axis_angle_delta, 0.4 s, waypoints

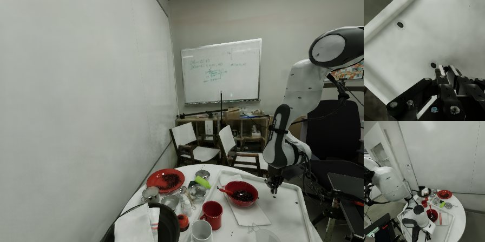R 397 -225 55, 1 0 -100, 55 84 0, 8. Camera 394 566 632, 56 -79 -24, -82 -56 -8

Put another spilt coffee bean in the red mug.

position: 6.3 16.9 4.1; rotation: 0.17 0.37 0.91 2.5; gripper: 0.0
